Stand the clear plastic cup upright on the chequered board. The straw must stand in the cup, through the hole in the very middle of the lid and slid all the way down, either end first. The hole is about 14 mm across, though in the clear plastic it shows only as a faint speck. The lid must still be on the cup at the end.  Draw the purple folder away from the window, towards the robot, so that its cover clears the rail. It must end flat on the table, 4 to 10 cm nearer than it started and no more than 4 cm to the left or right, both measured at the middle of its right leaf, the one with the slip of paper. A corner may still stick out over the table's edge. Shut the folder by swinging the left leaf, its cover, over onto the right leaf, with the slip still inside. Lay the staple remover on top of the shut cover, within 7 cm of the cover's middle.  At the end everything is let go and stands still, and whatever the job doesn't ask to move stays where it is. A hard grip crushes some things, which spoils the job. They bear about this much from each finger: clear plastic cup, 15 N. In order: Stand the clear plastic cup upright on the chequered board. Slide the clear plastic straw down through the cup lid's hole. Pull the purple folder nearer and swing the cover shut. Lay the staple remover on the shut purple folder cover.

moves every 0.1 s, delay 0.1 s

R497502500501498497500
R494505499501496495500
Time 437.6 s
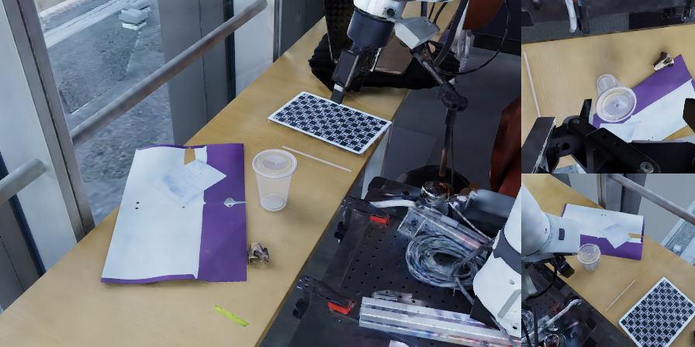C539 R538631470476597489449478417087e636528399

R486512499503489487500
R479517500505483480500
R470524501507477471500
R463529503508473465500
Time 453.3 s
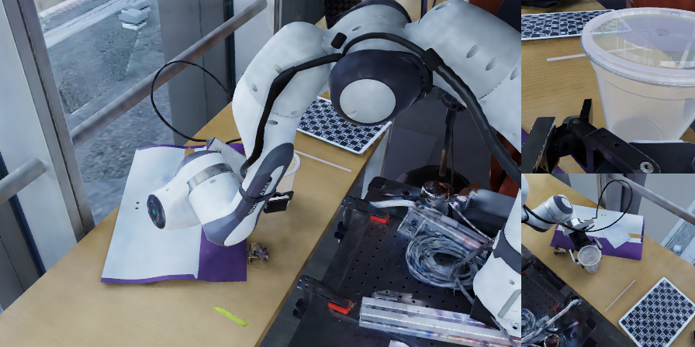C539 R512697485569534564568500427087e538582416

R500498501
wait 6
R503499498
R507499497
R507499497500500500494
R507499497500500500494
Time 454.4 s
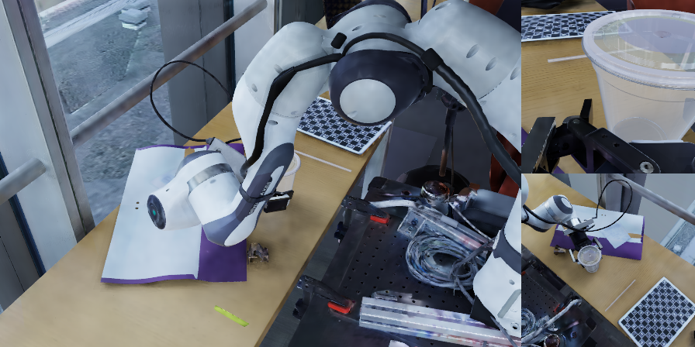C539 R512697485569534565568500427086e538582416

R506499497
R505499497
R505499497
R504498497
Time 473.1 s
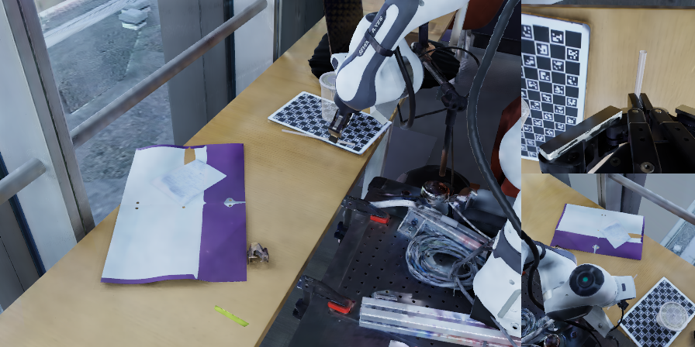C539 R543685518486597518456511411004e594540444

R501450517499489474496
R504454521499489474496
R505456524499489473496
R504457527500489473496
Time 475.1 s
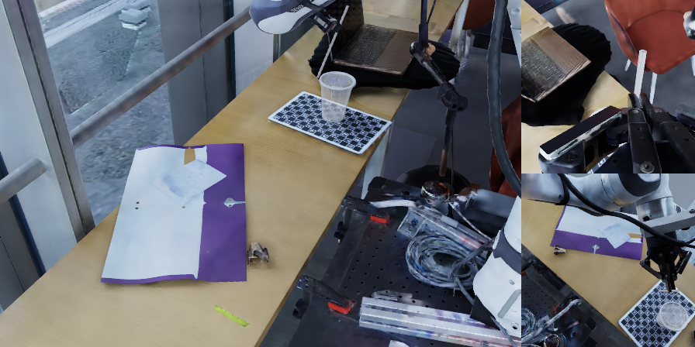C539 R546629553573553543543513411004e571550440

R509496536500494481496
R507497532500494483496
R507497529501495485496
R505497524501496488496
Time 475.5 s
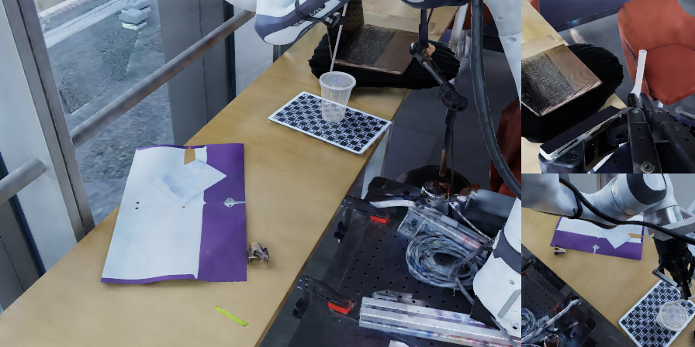C539 R549628562577541548551505414004e568555444

R504501519501498491496
R502504516500498494496
R502506514500499495496
R501508514500499496496
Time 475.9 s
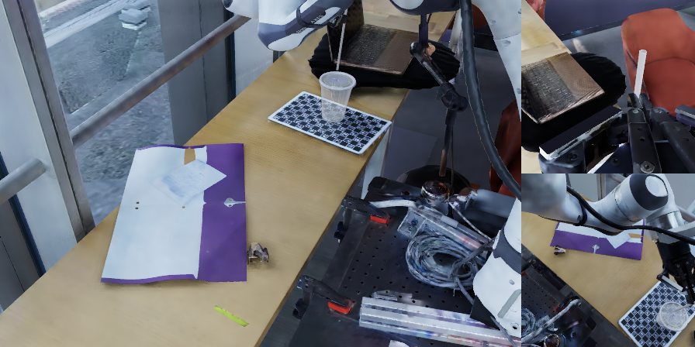C539 R551629565579536550553502415004e566557445

R501508514501499496496
R501509515501498497496
R501509515501498497496
R501506514501499498496
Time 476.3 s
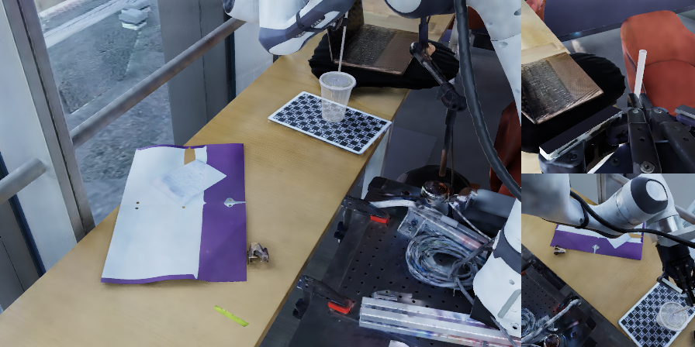C539 R552631566579535550553501415004e565558446

R500504513
R499502512
R499502512
R499502511
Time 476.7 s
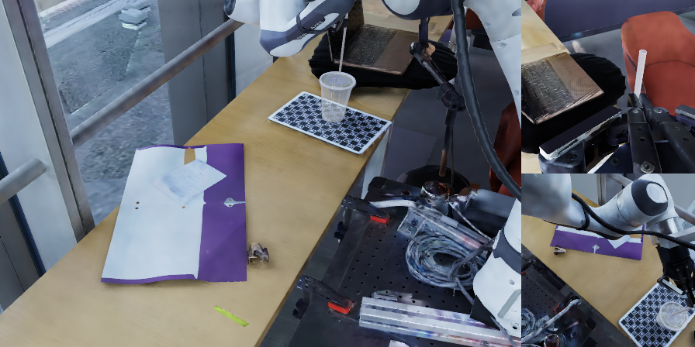C539 R552632566579535550553501415004e565559446

R499502511
R500503510
R500503508
R500502505
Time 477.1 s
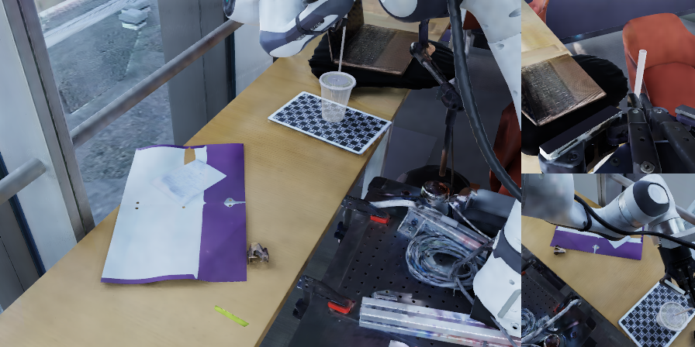C539 R552632568579533551554501416004e565560447

R499501502
hold
R498499498
R499499498
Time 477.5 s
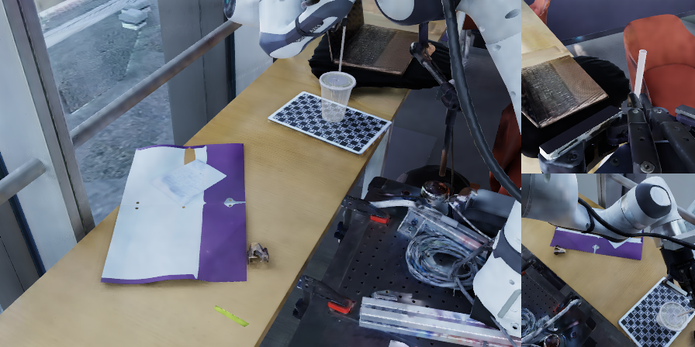C539 R552633570579533551554501416004e564562448

R501499498
R502499498
R502499498
R502499498
R501499498
R501499498
R501499498
R501498498
R501499498
R501499498
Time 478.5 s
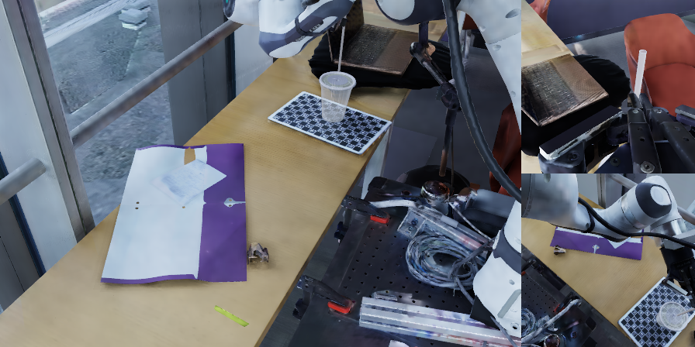C539 R552633570579533551554501416004e564562448

R501500498
R501500498
R502500498
R502500498
R501500498
hold
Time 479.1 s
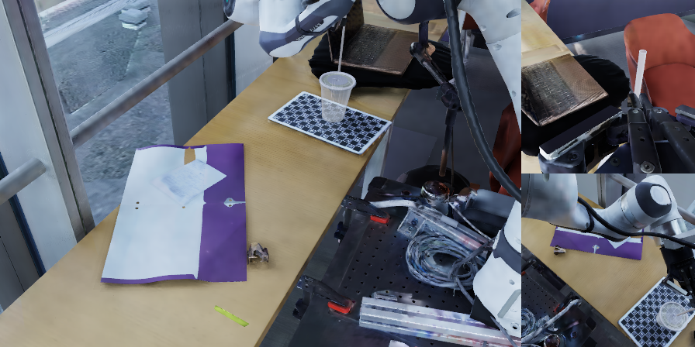C539 R552632569579534551554501416004e565561448

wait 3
R500506500e499502501
R499516500e497507504
R498521501500499500496e497509505
R498519502e497509505
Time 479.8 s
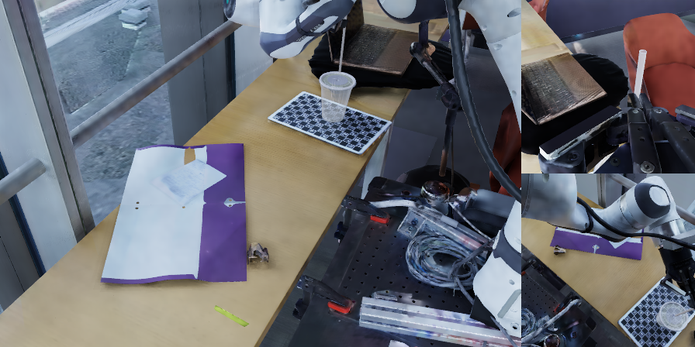C539 R552634568579534551554500416004e565561448

R498514504
R498510506
R498508507
R497507508
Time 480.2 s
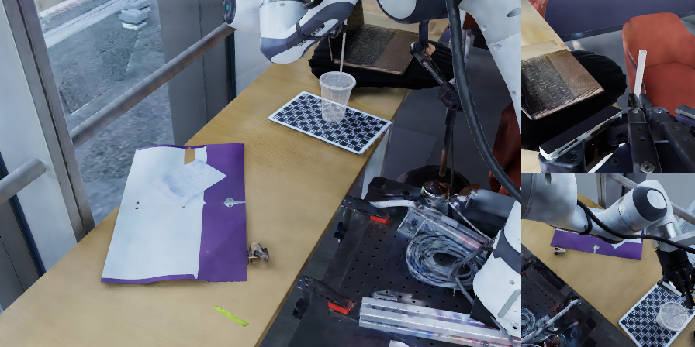C539 R552636567579534551554498416004e565561448

R497507507
R498507507
R498505506
R498502505
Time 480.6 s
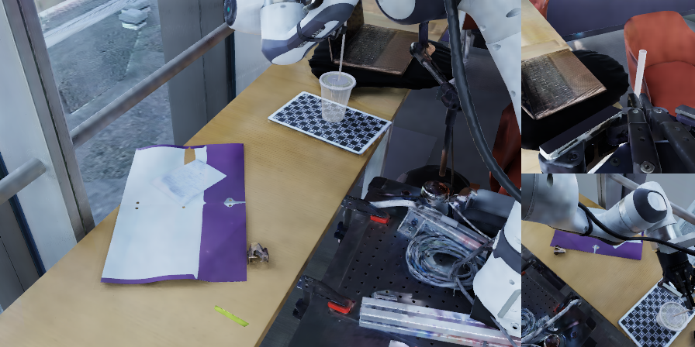C539 R552638568579534551555500416004e565562448

R497500504
R497499502
R498499501
hold
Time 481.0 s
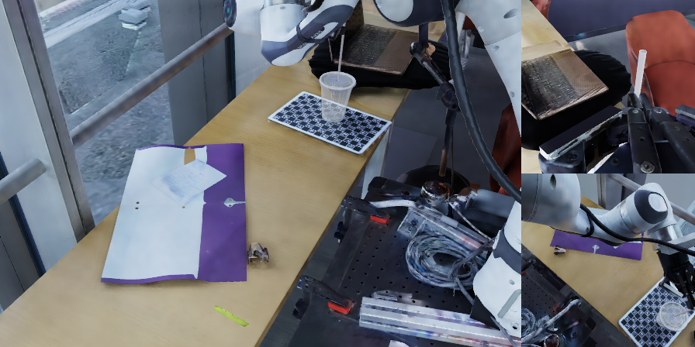C539 R552638569579534552555501416004e564563449

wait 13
R501502498
R501505499
R501507499
R501510499
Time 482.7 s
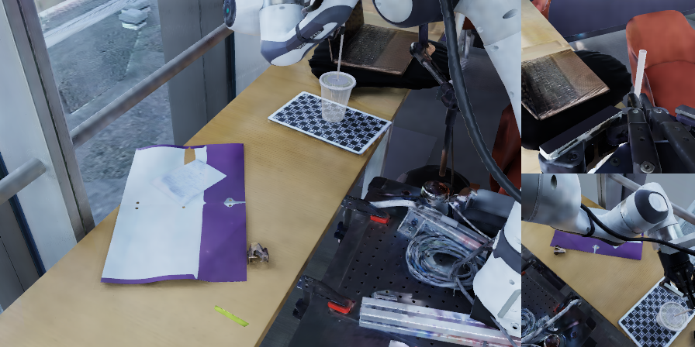C539 R551638569579534552555501416004e564563449

R500511499
R500512499
R500511500
R499511500
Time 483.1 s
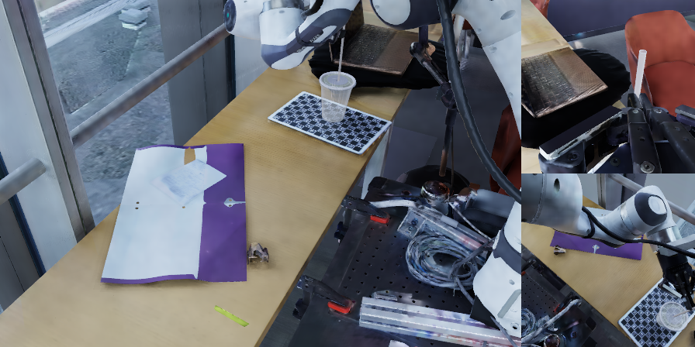C539 R552641569579533551555499416004e563564449

R499512501
R498511501
R498512501
R498512502
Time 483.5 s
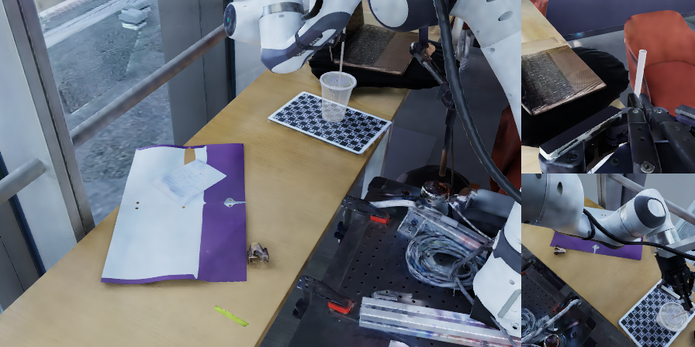C539 R552643569579533551555498416004e563565450

R497512502
R497513502
R496513503
R496513503
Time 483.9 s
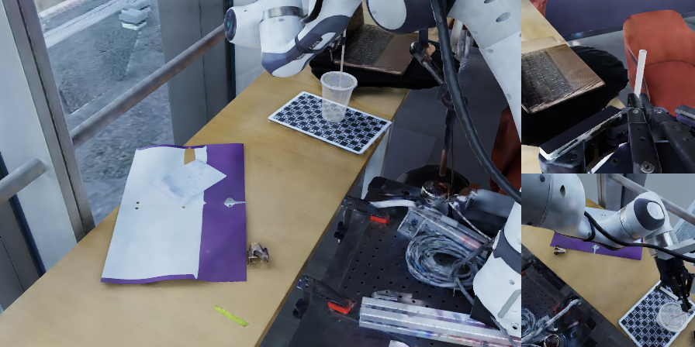C539 R553645568580532551554498416004e563566450

R496513504502500503496
R495514504502500503496
R495513504502499503496
R495514504502499503496
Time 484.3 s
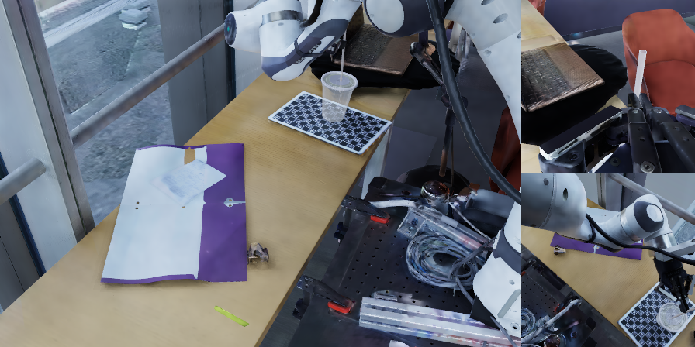C539 R553648568580532550554498416004e562568451

R495514504501499503496
R495513505501499503496
R495514505502499503496
R495515505502499503496
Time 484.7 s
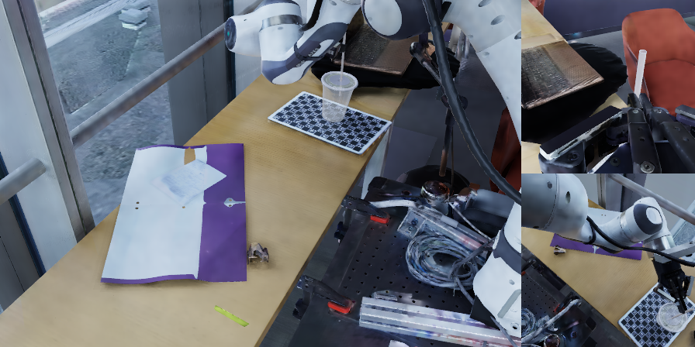C539 R553650568580532550554498416004e561569451

R495514505502499503496
R495515505501499503496
R495515505501499503496
R495514505502499503496
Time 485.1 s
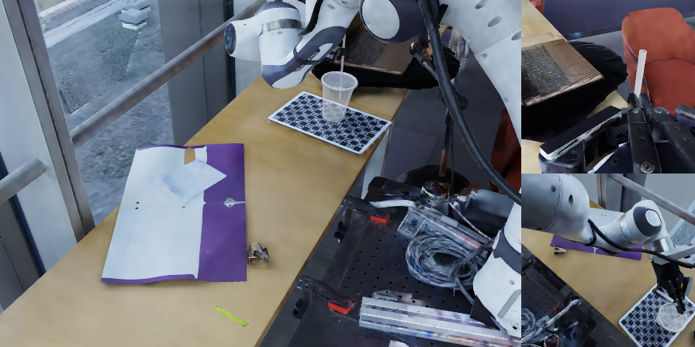C539 R553652568580532550554498416004e561570452

R495514505502499504496
R495515505502499504496
R495514505501499504496
R495514505501499503496
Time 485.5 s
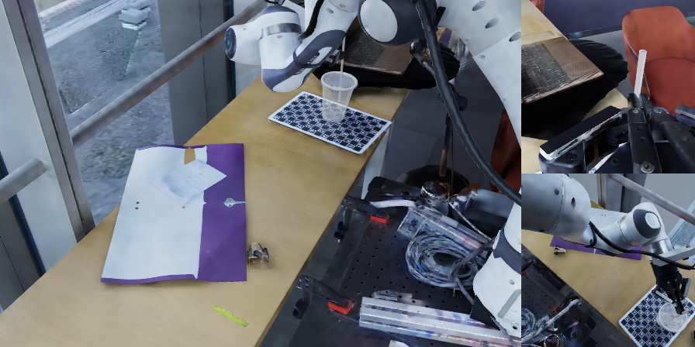C539 R553655568580532551554498416004e560572452

R495515505501499503496
R495515505501499503496
R495516505502499504496
R495516505502499504496
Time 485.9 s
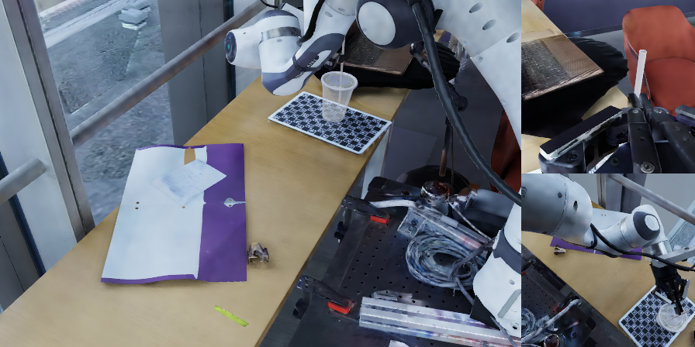C539 R553657568580531551554497416004e560573453

R495514504502499504496
R495514504501499504496
R495515504501499503496
R495514504501500503496
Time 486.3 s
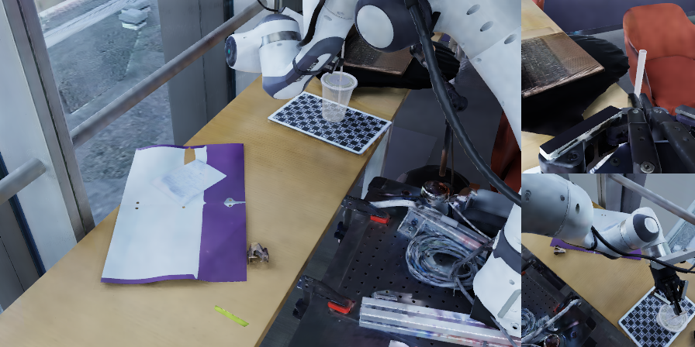C539 R553660568580531551554498416004e560575453

R495515505501500504496
R495516505501500504496
R495515504502499504496
R495515504502499503496
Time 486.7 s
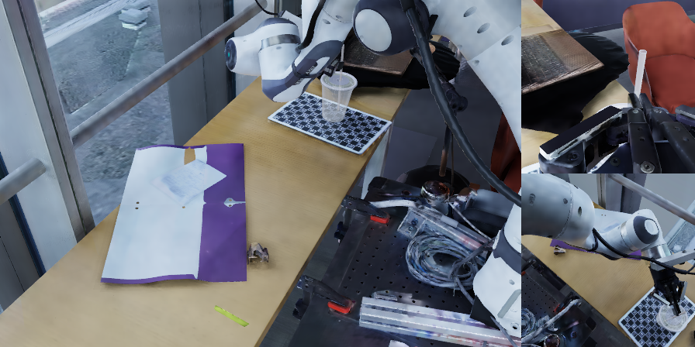C539 R553662568580532550554498416004e559576454

R495516504502499503496
R495514504501499503496
R495512505501499503496
R495509505501499504496
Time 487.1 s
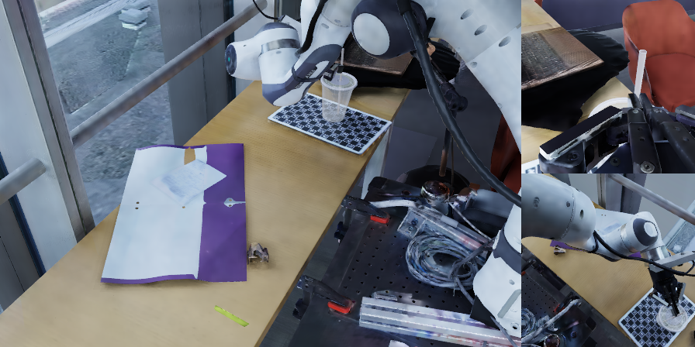C539 R553665568580531550554498416004e559578454

R495507505502499504496
R495506504502499504496
R495506504501499504496
R496505503
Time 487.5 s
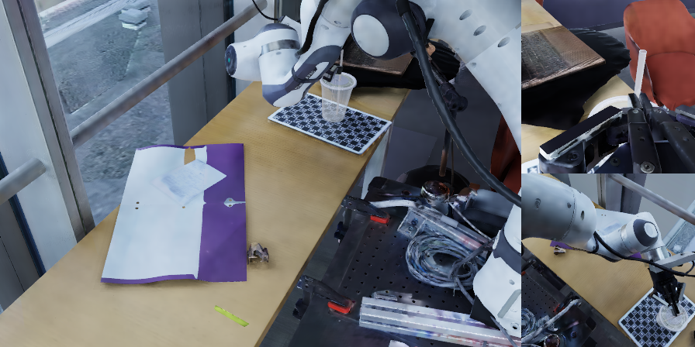C539 R552666569580532551554499416004e559578454

R498504502
R499502501
hold
hold
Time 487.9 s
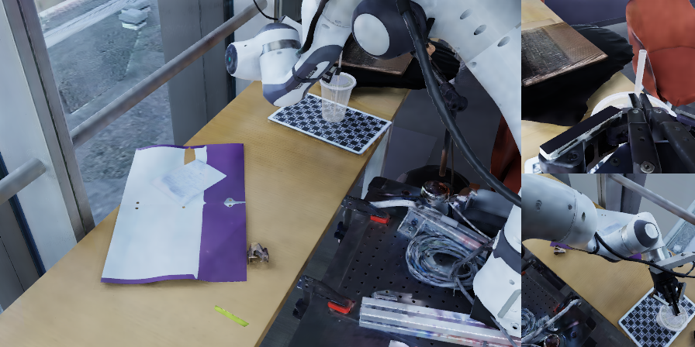C539 R552667569579534551554500416004e559578455

hold
hold
R500499500500500499540
R500499500500500499540
R500499500500500499539
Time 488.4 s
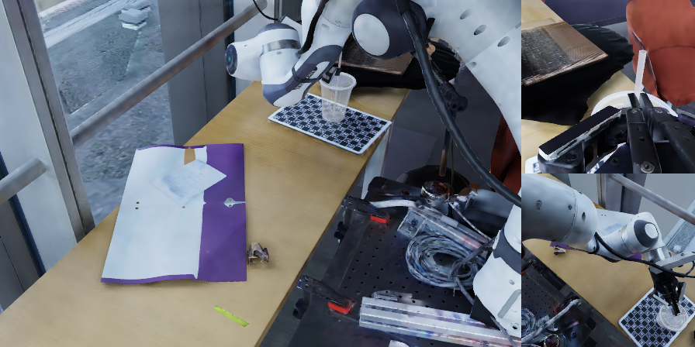C539 R551667569579534551554500416011e559578455

R501499500500500499529
R501499500500500499519
R501499500500500499510
hold
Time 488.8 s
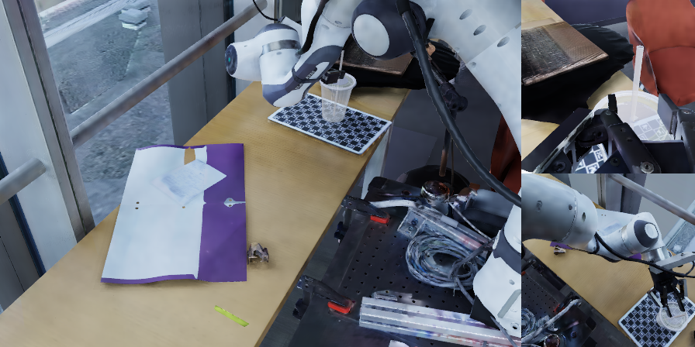C539 R551667569579534551554500416045e559579455

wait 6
R498498499
R496497497
R483494489
R471492480
R458494462501500504500
R451498447502499508500
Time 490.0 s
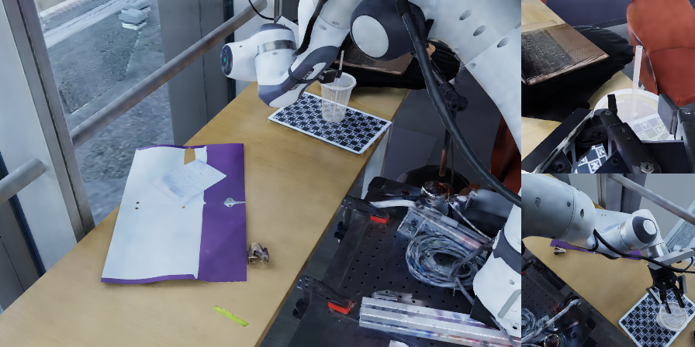C539 R547666567579533552555501416045e558578453

R452503431504499514500
R456504419506500518500
R463504410506500521500
R466504406506499523500
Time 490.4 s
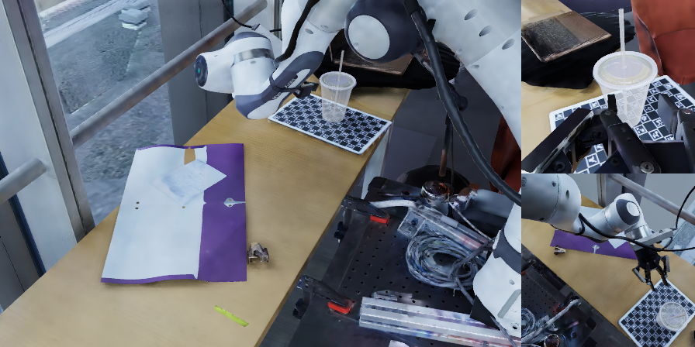C539 R530668551573539556556511418045e554575446

R468505406506498524500
R469506406505498525500
R470506406505498525500
R470507406505498525500
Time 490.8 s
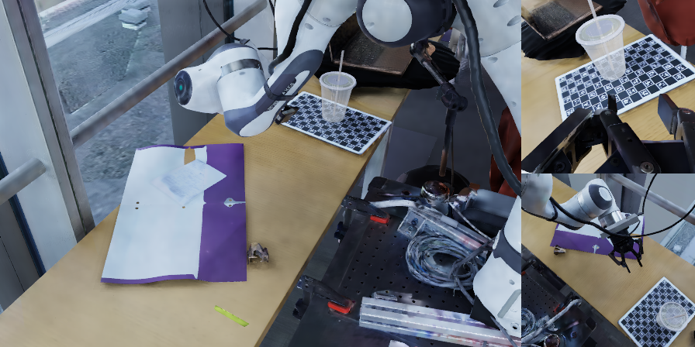C539 R518670530565547560555527421045e554565437

R470506407505498525500
R470507408505498525500
R470506409505498525500
R469506410506498525500
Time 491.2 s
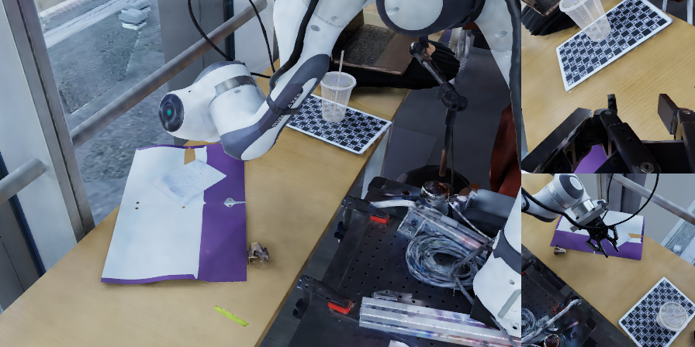C539 R503674502549556567548546425045e555557426

R469506411506498524500
R468505413506497524500
R467505415506497524500
R465505417507496524500
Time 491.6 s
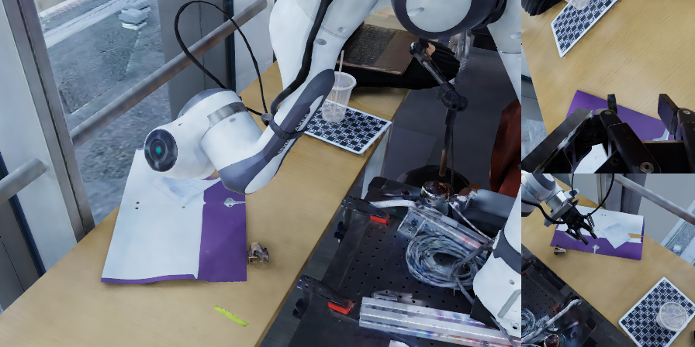C539 R490677476535561571538560430045e554554416

R465505419507496524500
R464505420507496524500
R462507420507496523500
R461510421507496523500
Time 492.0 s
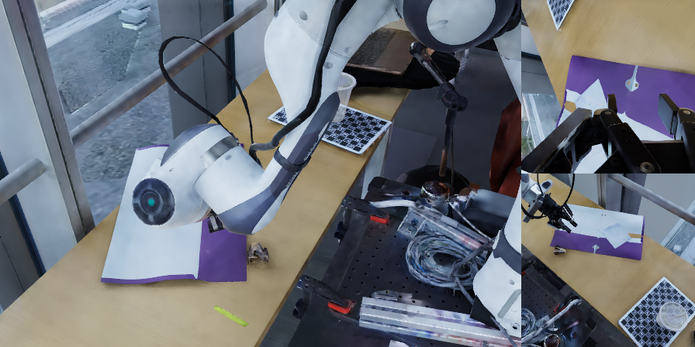C539 R479678454521562576526571435045e553554408

R459512423508497522500
R457513426508498522500
R464520441507499518500
R470527454506499514500
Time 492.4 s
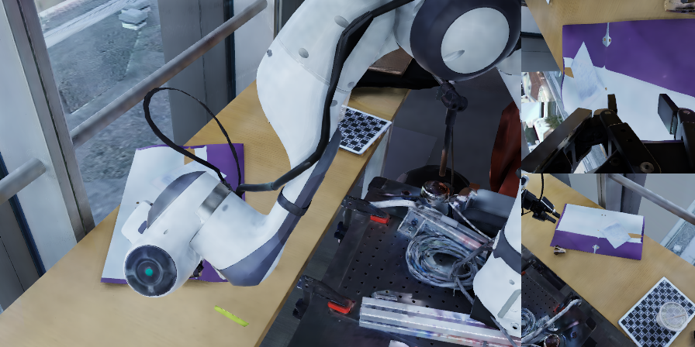C539 R468681430505560580512579440045e550557397

R481535475505500509500
R488539490504500505500
R493531499503500503500
R495522502502500502500
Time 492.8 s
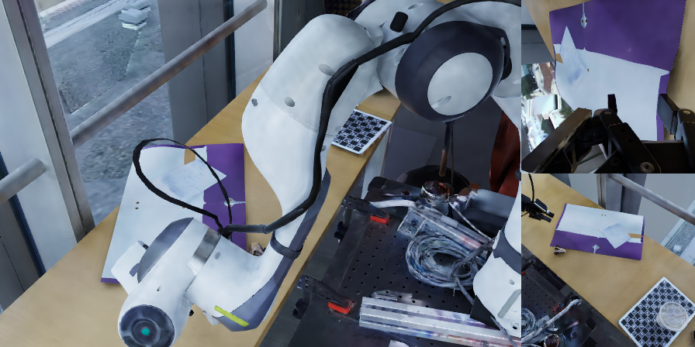C539 R462691418498557582504582443045e544567391

R496510501
R496502500
R497498499
R498497500
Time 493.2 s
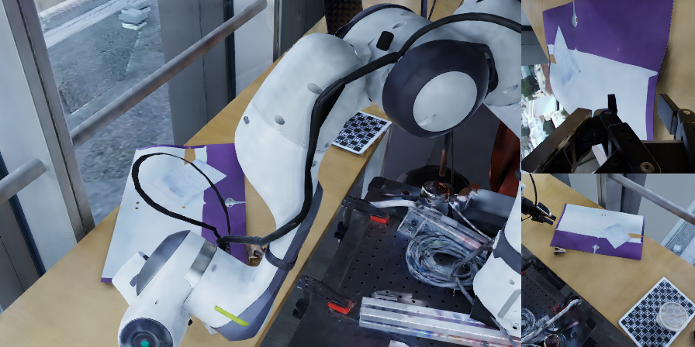C539 R461695418498556583503583444045e542571391

R499498500
hold
hold
hold
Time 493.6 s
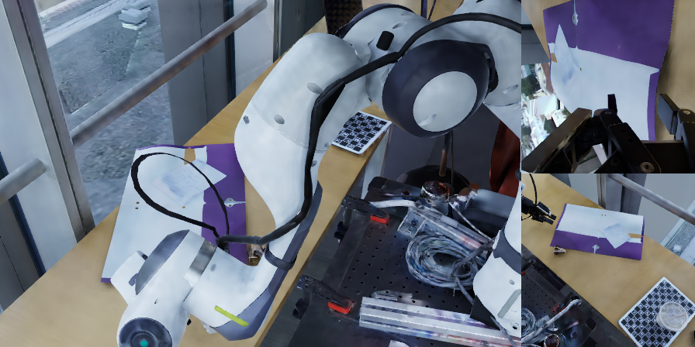C539 R460695418498556583503583444045e542571391

hold
R502500499
R502500499
R502499500
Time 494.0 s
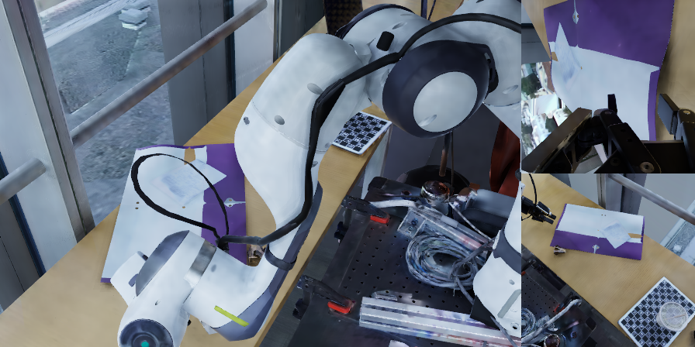C539 R460695418497556583502583444045e542571390

R502499501
R502499501
R502499501
hold
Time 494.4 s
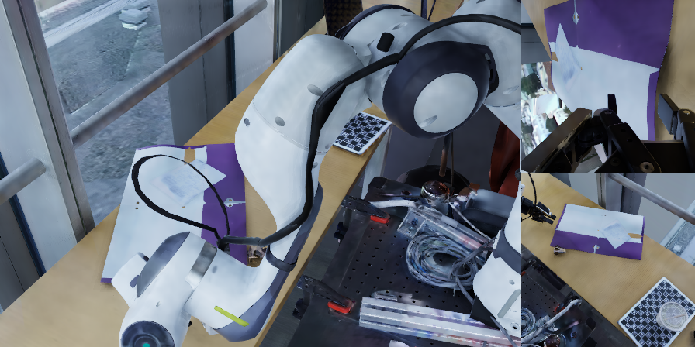C539 R460695418497555583502583445045e542571390

hold
hold
R500498500
R500498500
R500498500
R500498500
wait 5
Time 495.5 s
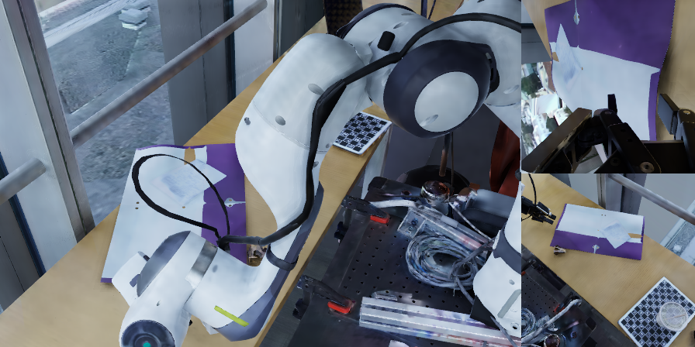C539 R461695418497555583502583445045e542571390

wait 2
R499503501
R498506502
R498507502
R497510503
R496513503500501500500
R496514503
R495517502
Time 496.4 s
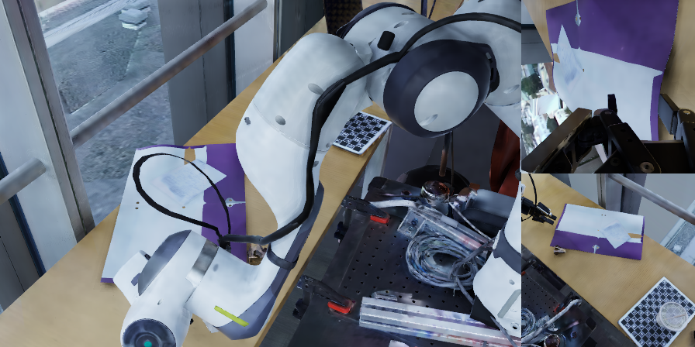C539 R461695419497555584502584445045e542571390

R494518500
R493517499
R492517499
R490518499
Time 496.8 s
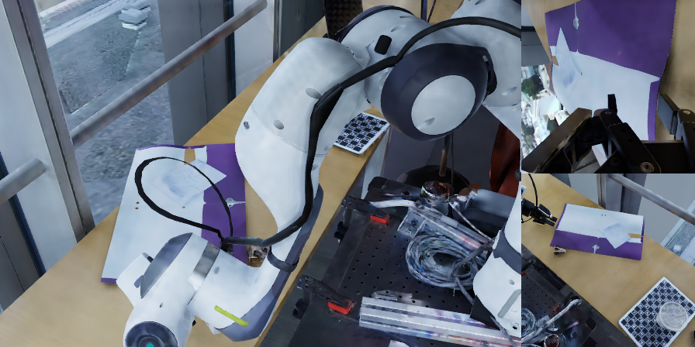C539 R462697420498555584503584446045e542572390

R490519499
R489521498
R489522498
R489522498
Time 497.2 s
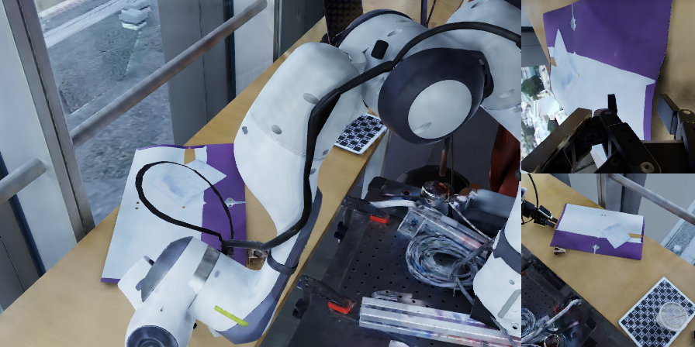C539 R462699420498554584503584446045e541573390

R489522498
R489522498
R488522498
R500500500500500500500
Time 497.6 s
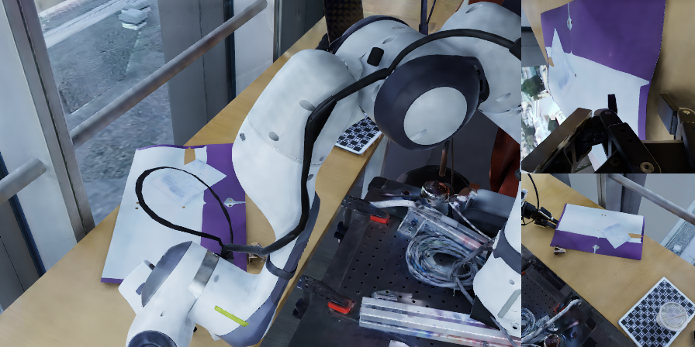C539 R462701420498554584503584446045e540575390

R500500500
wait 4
R499502502499500501500
R497503503498500501500
R494504506
R491504508
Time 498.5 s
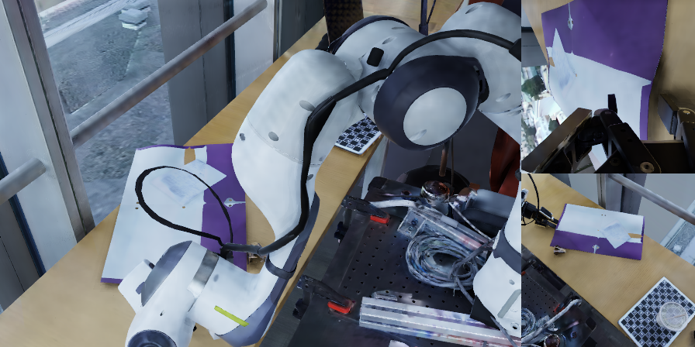C539 R462700421498554584502584446045e540575390

R490504510
R490505511
R490504511497499501500
R491503510497499501500
